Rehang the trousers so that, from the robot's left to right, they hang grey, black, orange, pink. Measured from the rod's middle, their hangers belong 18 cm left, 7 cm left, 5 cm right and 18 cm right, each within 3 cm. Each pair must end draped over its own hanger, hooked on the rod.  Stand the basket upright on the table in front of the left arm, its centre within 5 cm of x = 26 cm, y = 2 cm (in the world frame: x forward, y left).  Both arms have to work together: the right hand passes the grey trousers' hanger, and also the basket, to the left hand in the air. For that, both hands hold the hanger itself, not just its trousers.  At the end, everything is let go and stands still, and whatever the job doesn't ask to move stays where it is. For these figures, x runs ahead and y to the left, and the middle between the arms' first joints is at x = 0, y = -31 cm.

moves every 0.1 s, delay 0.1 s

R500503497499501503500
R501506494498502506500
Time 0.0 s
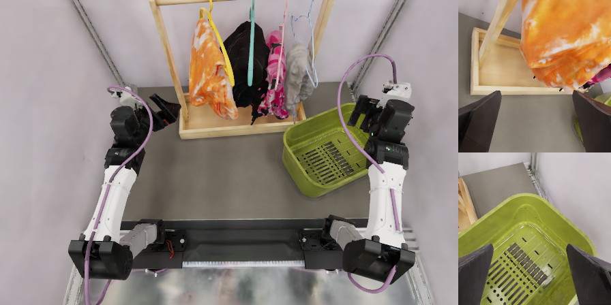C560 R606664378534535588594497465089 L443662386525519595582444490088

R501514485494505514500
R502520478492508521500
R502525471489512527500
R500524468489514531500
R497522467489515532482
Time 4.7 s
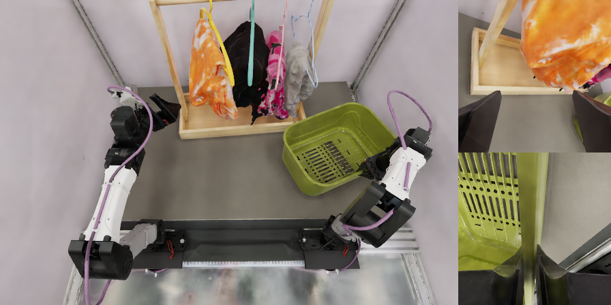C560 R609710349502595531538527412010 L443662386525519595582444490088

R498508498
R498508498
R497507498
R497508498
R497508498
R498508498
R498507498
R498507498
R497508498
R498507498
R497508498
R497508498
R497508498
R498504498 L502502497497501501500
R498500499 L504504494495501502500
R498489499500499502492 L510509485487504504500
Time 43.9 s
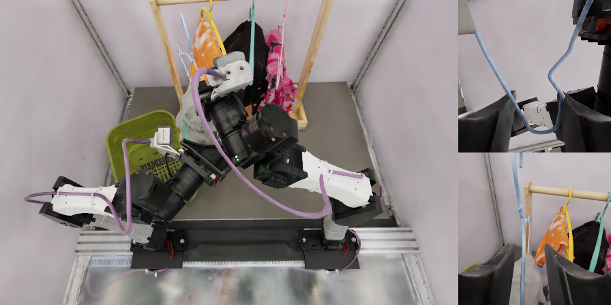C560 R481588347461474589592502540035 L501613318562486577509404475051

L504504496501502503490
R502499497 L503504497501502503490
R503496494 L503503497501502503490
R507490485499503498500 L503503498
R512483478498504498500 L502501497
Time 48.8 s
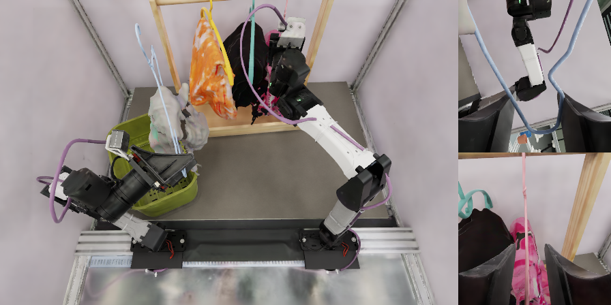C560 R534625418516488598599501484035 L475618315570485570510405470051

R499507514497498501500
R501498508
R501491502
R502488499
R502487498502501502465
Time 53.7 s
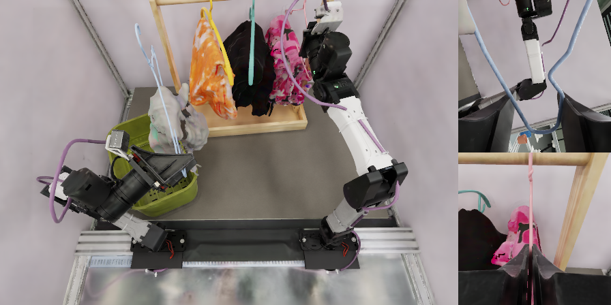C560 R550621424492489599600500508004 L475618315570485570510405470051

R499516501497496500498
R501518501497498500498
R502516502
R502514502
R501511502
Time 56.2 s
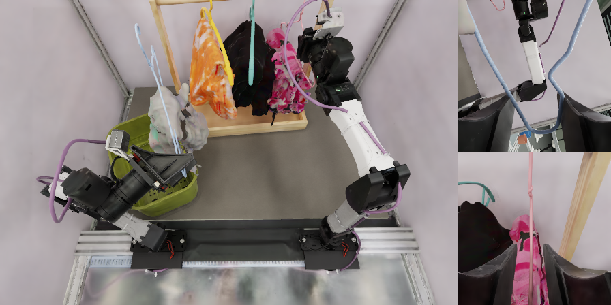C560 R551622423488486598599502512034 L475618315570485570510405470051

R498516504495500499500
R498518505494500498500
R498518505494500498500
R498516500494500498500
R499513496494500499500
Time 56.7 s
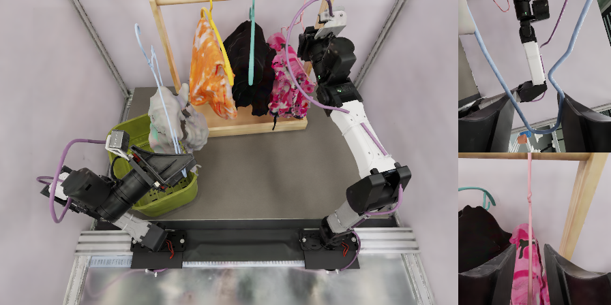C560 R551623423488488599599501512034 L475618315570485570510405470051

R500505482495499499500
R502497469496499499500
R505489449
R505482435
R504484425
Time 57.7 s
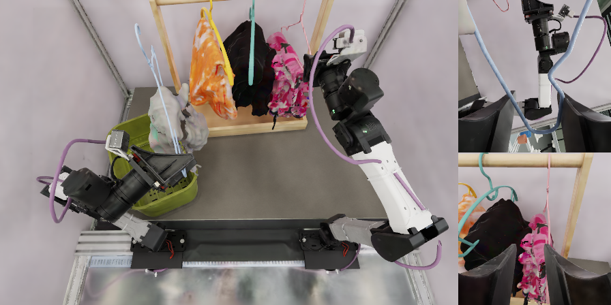C560 R540613389479482596597504522034 L475618315570485570510405470051

R414519520510497500500
R419508511514498502500
R426492501518498505500
R429490497519499506500
R445493498515500505500
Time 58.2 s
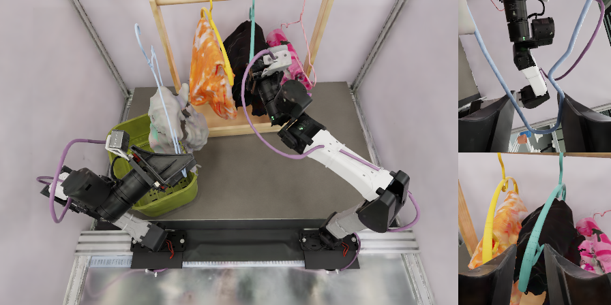C560 R504623393470474592595501531034 L475618315570485570510405470051

R460493498512501504500
R484487499510502504500
R499479498509503505500
R504478499507502505500
R502483499505501503500
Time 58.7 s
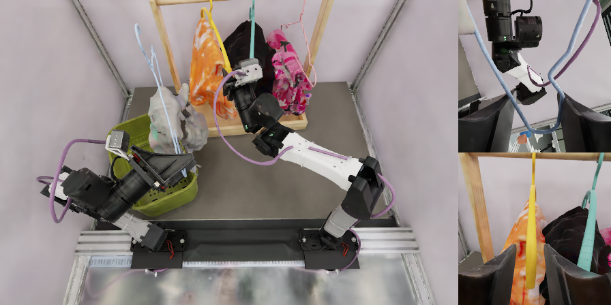C560 R493624393471466589595501531034 L475618315570485570510405470051

R501488500503501501500
R500490500
R499493500
R498498501
R497503502
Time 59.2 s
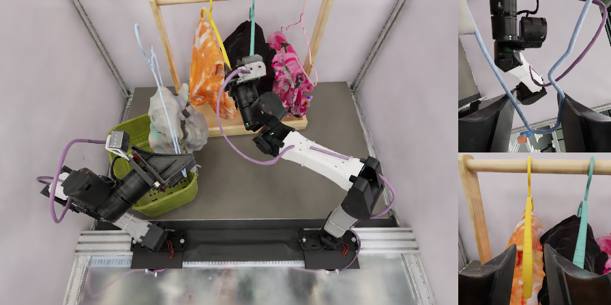C560 R494620392472463588595502530034 L475618315570485570510405470051

R497505502
R498503501
hold
hold
hold
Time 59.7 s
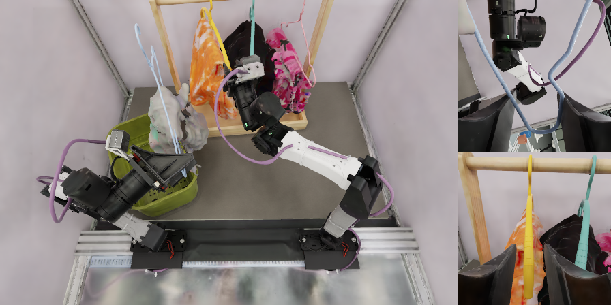C560 R494621393472463589595501530034 L475618315570485570510405470051

hold
hold
hold
hold
hold
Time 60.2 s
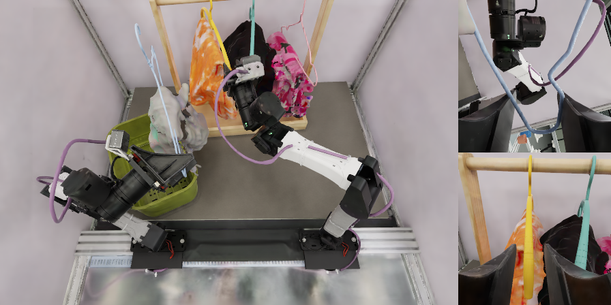C560 R494621393472463589595501530034 L475618315570485570510405470051

hold
hold
hold
hold
hold
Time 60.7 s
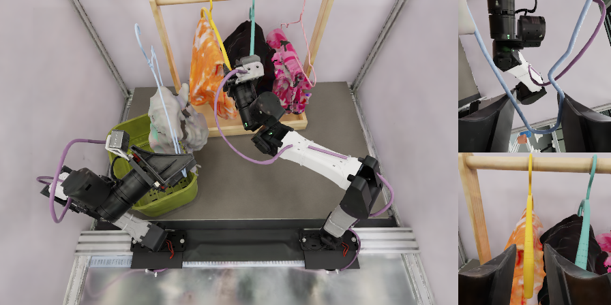C560 R493621393472464589595500530034 L475618315570485570510405470051

hold
hold
hold
hold
hold
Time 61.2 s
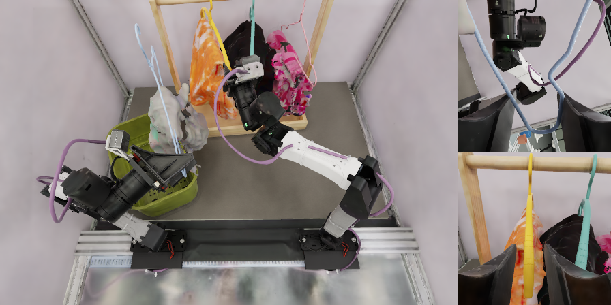C560 R493621393472464589595500530034 L475618315570485570510405470051

hold
hold
hold
hold
hold
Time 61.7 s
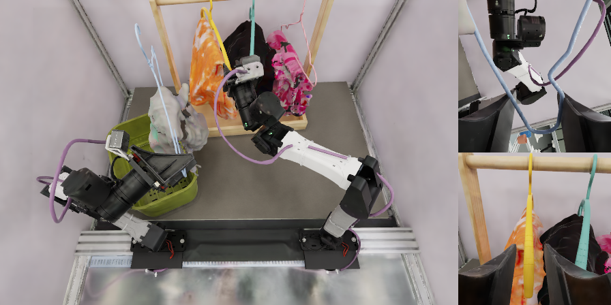C560 R493621393472464589595500530034 L475618315570485570510405470051

hold
hold
hold
hold
hold
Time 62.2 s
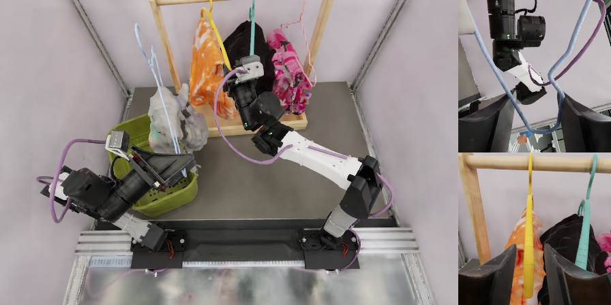C560 R493621393472464589595500530034 L475618315570485570510405470051

hold
hold
hold
hold
hold
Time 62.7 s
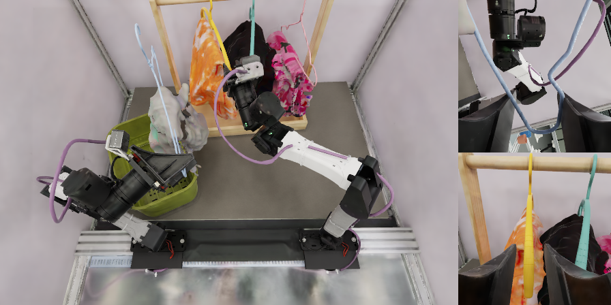C560 R493621393472464589595500530034 L475618315570485570510405470051

hold
hold
hold
hold
hold
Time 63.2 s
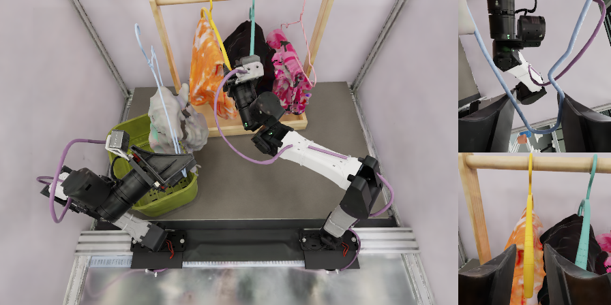C560 R493621393472464589595500530034 L475618315570485570510405470051

hold
hold
hold
hold
hold
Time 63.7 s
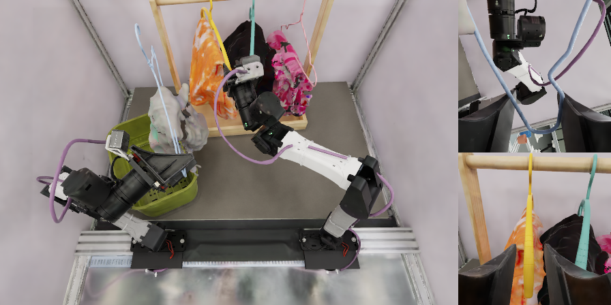C560 R494621393472464589595500530034 L475618315570485570510405470051

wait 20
R498502505
R496505509499500500500
R491510521497499499500
R485518532495499498500
R481529540493500497500
R478541542492500495500
R479542534493499494500
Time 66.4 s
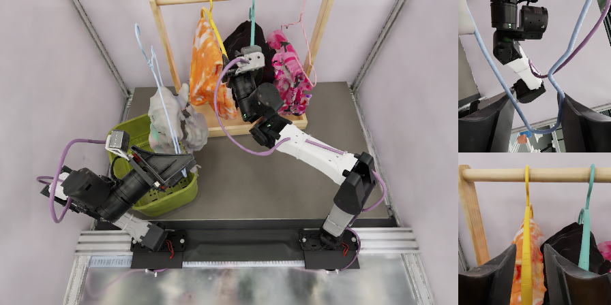C560 R492620400473463589595504530034 L475618315570485570510405470051

R483534528494499495500
R489524521496499497500
R492517517497499498500
R493517514497500498500
R492520514497500497500
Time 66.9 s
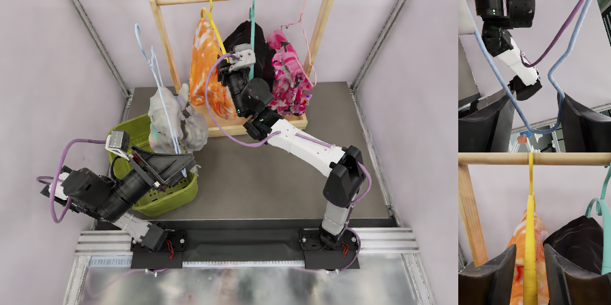C560 R489623405472465589595503531034 L475618315570485570510405470051

R492521513497500497500
R492522512496500497500
R493521511497500497466
R494520511497501497466
R494520511497501497478
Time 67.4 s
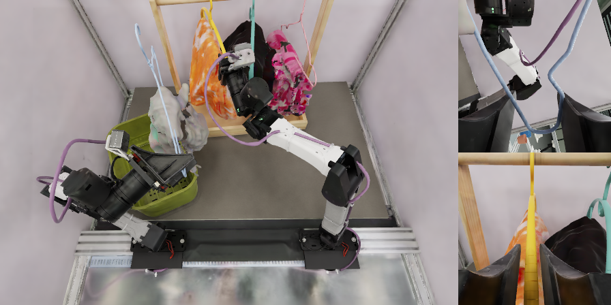C560 R488624406471465589595503532009 L475618315570485570510405470051

R495519510497501497492
R496518508496501497492
R497517507496501496492
R498515505496501497492
R498514504496500497492
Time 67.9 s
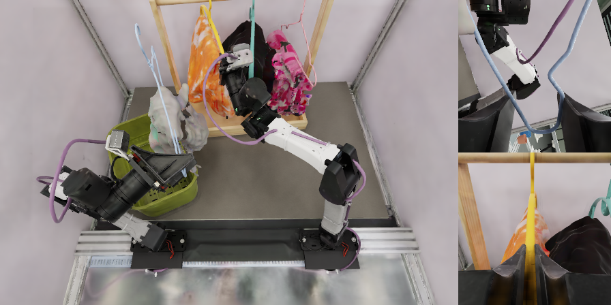C560 R487625408471465589595503532010 L475618315570485570510405470051

R499512503497500497492
R499511502497500497492
R499510501497501497492
R499509501498501498492
R499508500
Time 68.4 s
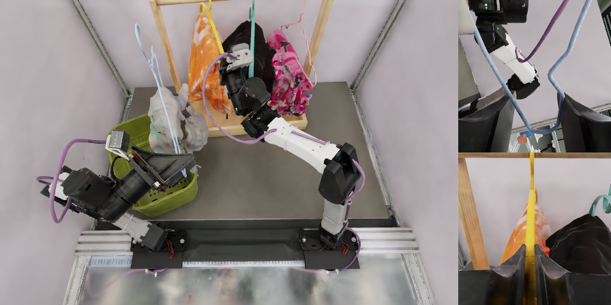C560 R487627408471467590595502532010 L475618315570485570510405470051

R499507500
R499506500
R499505500
R499504500
R499504500
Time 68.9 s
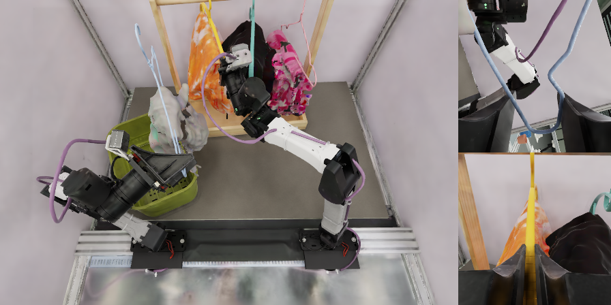C560 R487627409471467590595501532010 L475618315570485570510405470051

R499504500
R499503500
R499502500
hold
hold
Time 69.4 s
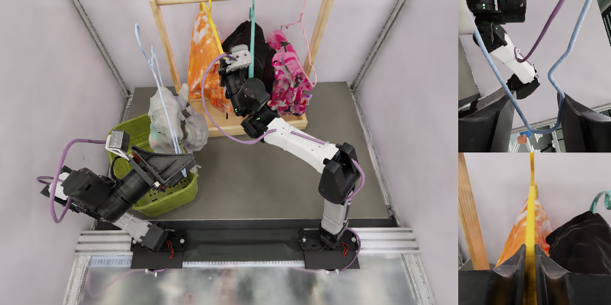C560 R487628409471467590595501531010 L475618315570485570510405470051

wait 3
R500498499
R500497498
R498492495501502500492
R497487492501503501492
R493484489503506502492
R490481487505509502492
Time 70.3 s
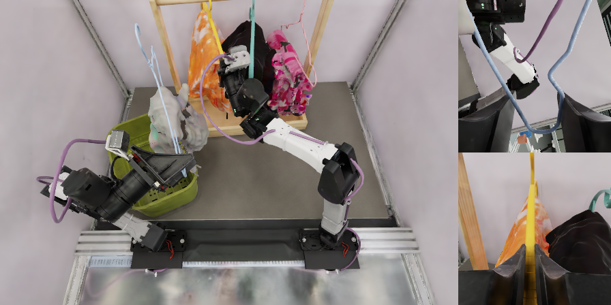C560 R486629408473468591596501529009 L475618315570485570510405470051

R489481487506509503492
R490482487507509503492
R494480487506505503492
R496477487506502503492
R498472485505500503492
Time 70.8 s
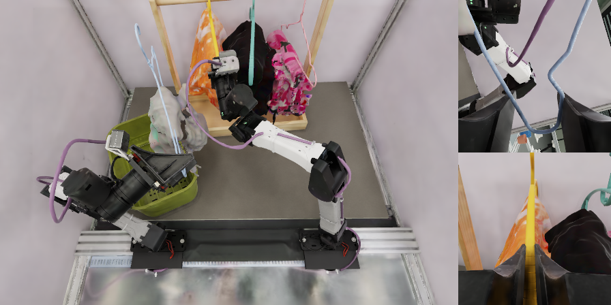C560 R484629408482466592598500519010 L475618315570485570510405470051

R499468484504499503492
R499464483504499504492
R499461482505499504492
R499459481505498505492
R500457481506497506492
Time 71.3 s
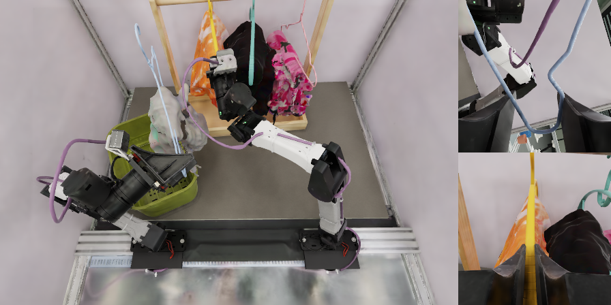C560 R484628407484468593599497516010 L475618315570485570510405470051

R500456481507497507492
R501454481508496507492
R501454481508496507492
R501453481509496508492
R501454482509496508492
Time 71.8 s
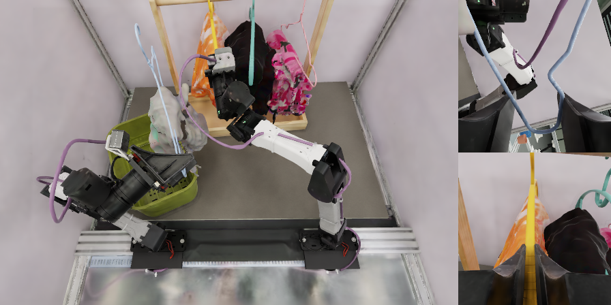C560 R483628406485471594599496515010 L475618315570485570510405470051

R501454482509496508492
R501455482509495508492
R501455482510495509492
R501455483510495509492
R501456483510495509492
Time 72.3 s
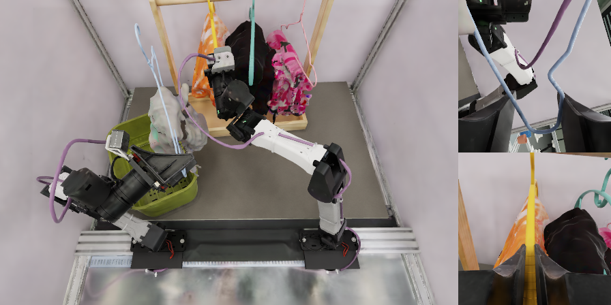C560 R483627406485471594599496515010 L475618315570485570510405470051

R502458485509495509492
R505465489508496508492
R508472494507498506492
R509476497506499506492
R510479497505500505492
